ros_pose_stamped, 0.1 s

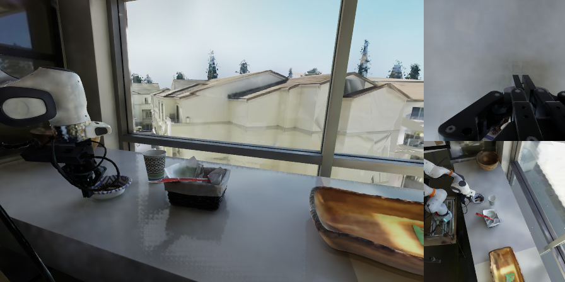R 295 127 51, 12 6 -99, -43 90 0, 7. Camera -7 -470 343, 84 49 -23, 51 -86 1
pose: {position: {x: 0.2954, y: 0.1268, z: 0.0511}, orientation: {x: -0.219, y: 0.974, z: 0.016, w: 0.064}}
gripper: {position: 0.0074}

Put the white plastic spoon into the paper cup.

pose: {position: {x: 0.2979, y: 0.1271, z: 0.0493}, orientation: {x: -0.219, y: 0.973, z: 0.017, w: 0.069}}
gripper: {position: 0.0000}
